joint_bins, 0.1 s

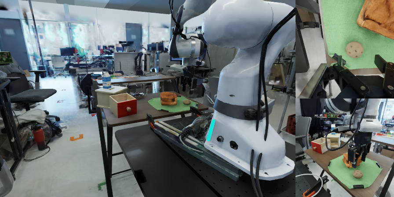R joints -5 25 -14 -128 10 153 63, 508 -185 87, 0 0 -100, 100 1 0, 74. Camera -311 396 350, 89 -34 -30, -35 -94 0

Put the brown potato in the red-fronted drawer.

125 134 131 130 129 132 127 212
